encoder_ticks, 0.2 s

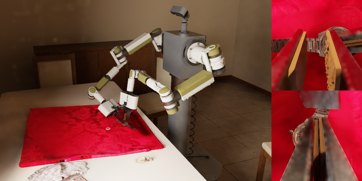R joints -29 91 -27 133 81 -115, 438 31 27, -51 67 -54, 79 61 1, 0. L joints 24 86 -91 -56 95 -107, 421 59 51, 18 11 -98, 35 -94 -4, 13. Camera 943 1678 867, -32 -88 -34, -94 34 0
1721,3082,1740,3563,2972,742,0,2317,3032,1013,1413,3127,826,13

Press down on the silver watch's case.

1721,3076,1729,3556,2965,747,0,2354,3074,1027,1457,3127,786,12
